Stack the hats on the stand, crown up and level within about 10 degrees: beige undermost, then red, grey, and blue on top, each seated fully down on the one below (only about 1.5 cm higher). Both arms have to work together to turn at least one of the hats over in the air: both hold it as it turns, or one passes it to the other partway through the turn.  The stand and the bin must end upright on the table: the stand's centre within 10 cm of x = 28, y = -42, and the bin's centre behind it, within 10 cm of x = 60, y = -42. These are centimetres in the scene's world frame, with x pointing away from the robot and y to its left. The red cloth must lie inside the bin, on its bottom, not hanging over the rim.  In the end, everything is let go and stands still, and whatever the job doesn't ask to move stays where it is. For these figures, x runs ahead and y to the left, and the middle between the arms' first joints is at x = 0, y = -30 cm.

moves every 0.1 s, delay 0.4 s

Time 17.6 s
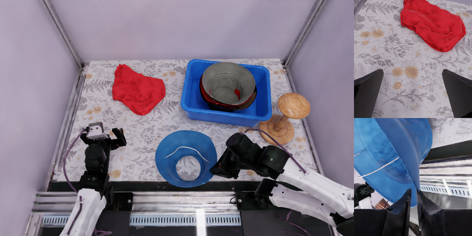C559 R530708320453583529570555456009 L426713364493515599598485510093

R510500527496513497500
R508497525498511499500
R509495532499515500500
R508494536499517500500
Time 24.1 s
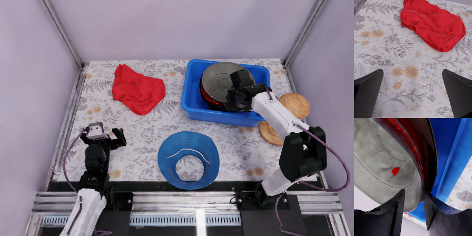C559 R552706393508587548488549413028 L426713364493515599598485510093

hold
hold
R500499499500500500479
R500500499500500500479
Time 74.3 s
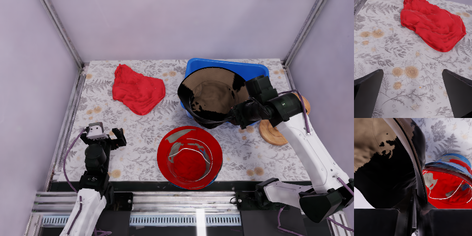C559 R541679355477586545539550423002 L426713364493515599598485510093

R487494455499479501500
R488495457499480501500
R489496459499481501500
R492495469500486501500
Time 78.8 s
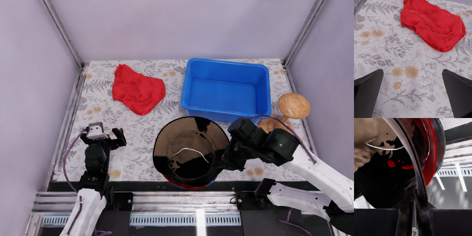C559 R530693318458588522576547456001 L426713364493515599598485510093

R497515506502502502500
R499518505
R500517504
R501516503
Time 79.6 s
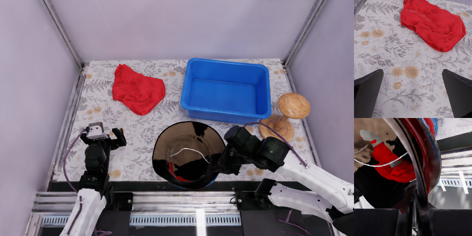C559 R529703319456587523576550457001 L426713364493515599598485510093

R502513502
R502512502
R502511502
R502511501
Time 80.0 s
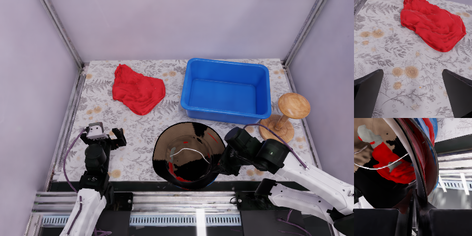C559 R529705319455586524575551458001 L426713364493515599598485510093

R503511502
R503510501
R502508501
R502507501
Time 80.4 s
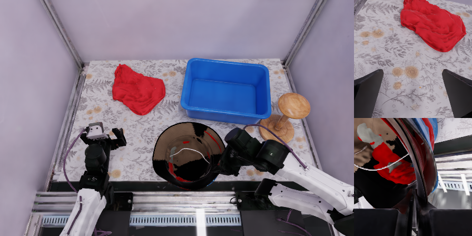C559 R528706319455586525575552458002 L426713364493515599598485510093

R502505501
R502503500
R502503500
R502502500
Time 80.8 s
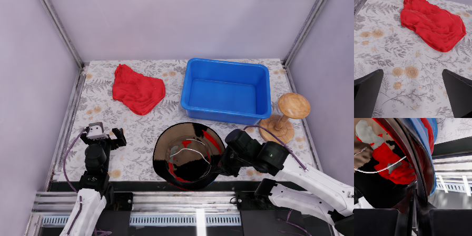C559 R528707319454585525574552458002 L426713364493515599598485510093

R502502500
R502502500
R502502500
R502502500
R502502500
R502502500
R502502500
R502501500
R502501500
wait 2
R502498499500500499514 L500502506496499497467
R504494498500500499509 L500503513492498495467
R509481494500500499508 L501502519489497492476
R515467489 L501489525492496490500
R523457490502495499500 L502471532499496488500
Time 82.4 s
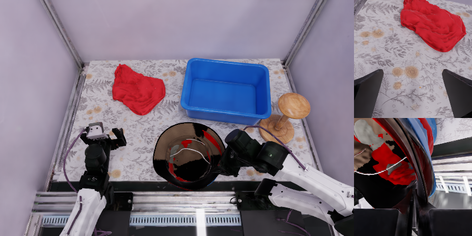C559 R529708319454585525574552457002 L426713364493515599598485510089

R528450493504491499500 L502466535501496488500
R529463500506483496500 L503471534499496488500
R525477504507475494500 L504476533497496488500
R520489507507468492500 L504480531495496488500
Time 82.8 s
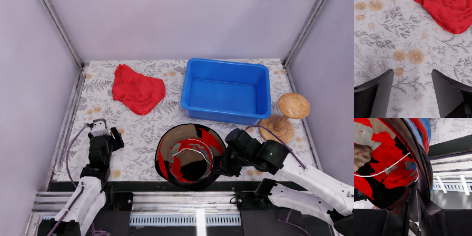C559 R531706319458587525575548455010 L426724365490537592597484516060

R516493511508464492500 L503485529493496488500
R512490514510463493500 L503489527491496488500
R511487518513463495500 L503491527490497488500
R511486519514463495500 L503492526489497488500
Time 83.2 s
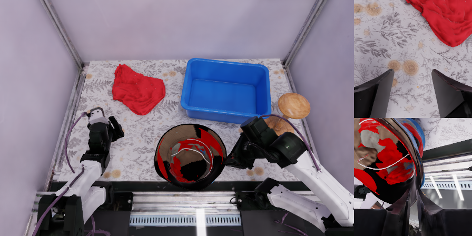C559 R541698323463589528580545460010 L426721373490544589595477522060

R511486522514464496500 L503492526489496488500
R511487523514464495500 L504493525489496488500
R511488524514465495500 L504494524489496488500
R511487525514465495500 L503495523488496488500
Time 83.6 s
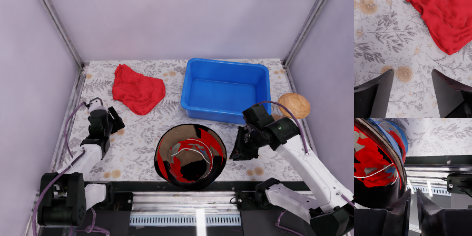C559 R548701329469593520592534483010 L426721380490554583591471529060

R512488527515466495500 L502494523488496488500
R512488530515466494500 L503494523487496488500
R513489531515467494500 L503495522487496488500
R513488534516467494500 L503496521487496488500
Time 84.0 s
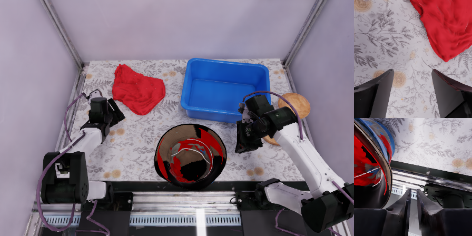C559 R553702336473594518596526511010 L427722387493565576587467536060

R513488535517468494500 L503496520486496488500
R513488537517468493500 L503496520486496488500
R512487538518468493500 L503496520486496488500
R512487540518468493500 L503496519486496488500
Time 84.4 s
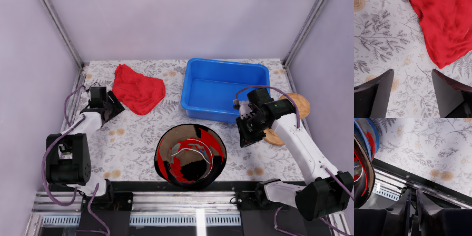C559 R559703342476596516591517537010 L427723394497574567582464544060

R512487541518468493500 L503497517485496488500
R512487541518468493500 L503497517485495488500
R512487542518468493500 L504497516485495487500
R512486543518468493500 L504497515485495487500
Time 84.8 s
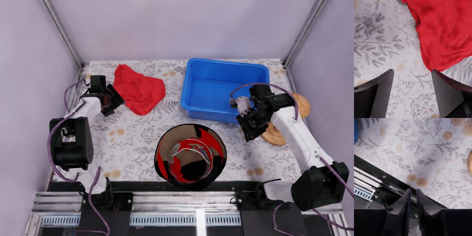C559 R565705349481597517580505560010 L427724401501582557577463552060

R512486543518468493500 L504497514484495487500
R510485543517469493500 L503496512485496488500
R508485540517472494500 L504495509486496489500
R505484536515475495500 L504495505487497490500
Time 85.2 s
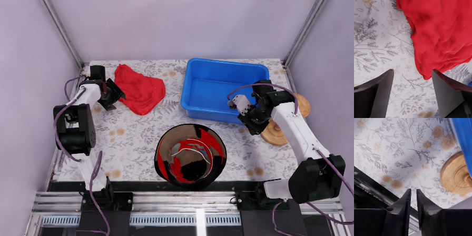C559 R571707357484597520562494578010 L428726408507588546572463559060

R501482529514481498500 L503493500490497492500
R499483526512484499500 L503493500492498493500
R498483524512486500500 L502492499493497494500
R498483523511487500500 L502491503493498494500
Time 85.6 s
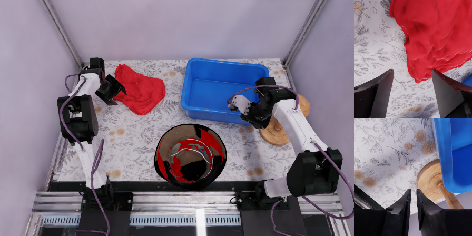C559 R577708365487596524541483590010 L428727414514592536566464566060

R498484523511487500500 L501492504494497494500
R498484522510487500500 L501493503494498494500
R498485522510488500500 L501493502493497494500
R497484520510489501500 L501492501494498495500
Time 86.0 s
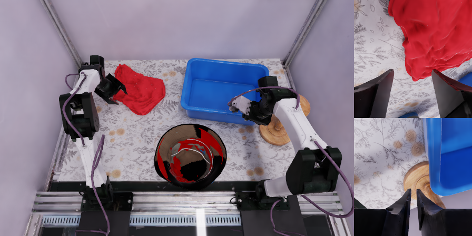C559 R579708369488596527529478593010 L429728415517594530564466569060

R495484518509491502500 L501492500496498495500
R493483516508493502500 L502492496496498496500
R492484514508494503500 L501491497497498496500
R491484513508495503500 L500491498498498497500
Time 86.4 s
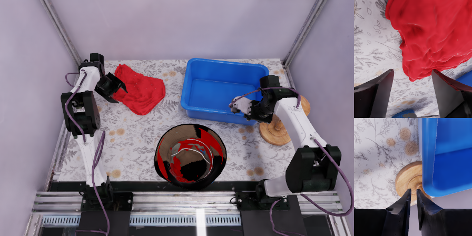C559 R581708371488595528521475595010 L429728417519594527562467571060

R491483513508496503500 L500491499498499497500
R491483512507496504500 L500492500
R492484511507496504500 L501495499
R493486509506497503500 L501499498
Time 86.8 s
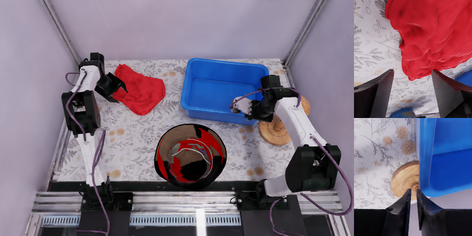C559 R581709372488595529517474595010 L429728417520595525562468572060

R494492504504498503500 L501501497
R496495501
R498496500
R499497500
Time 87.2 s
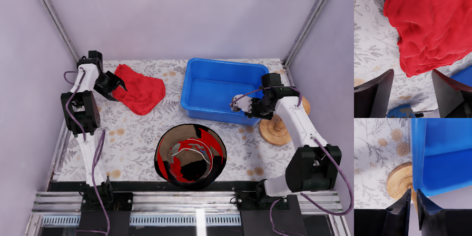C559 R581706375487594532516470594010 L429725418522594524560467573060

hold
hold
hold
hold
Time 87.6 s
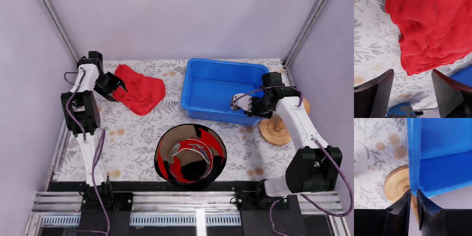C559 R579705376484593534515468594010 L429726417523595523560468573060

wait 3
R500504501499500499540 L504510503
R500507503499500499540 L507520505
R499514505499500499529 L510530507
R499520506 L511538506
R499521504 L510533504
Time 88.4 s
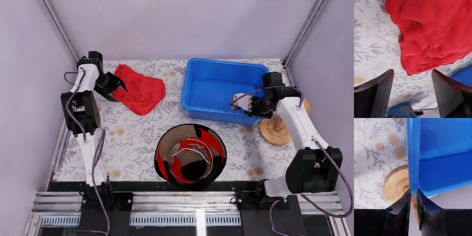C559 R579705376484592535515467593015 L429726417523595523560468573060

R498529503496500499500 L510527504
R498533501495501499500 L508520504
R498535501495501499500 L507518504
R499530499495501499500 L506516502
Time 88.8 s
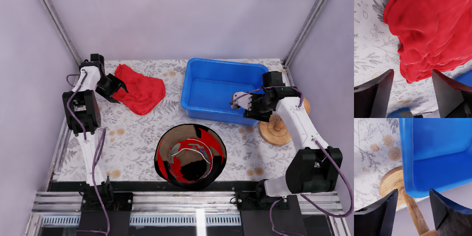C559 R579704378484591538515464592050 L430732419523594524559467574060

R499527499495501499500 L506515499
R499524499495502499500 L506513498
R499526498495502499500 L506512497
R499528497494502499500 L506512497
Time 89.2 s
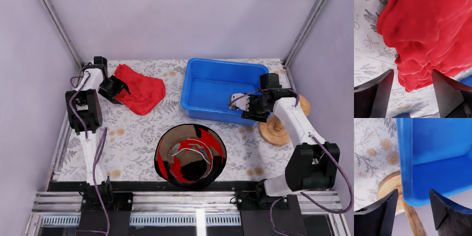C559 R578709380483591538514464592050 L431736421523594525559466573060

R500528496494502499500 L505513496
R500527496494502499500 L505513497
R500524495494502499500 L505512496
R500521494495502499500 L505511496
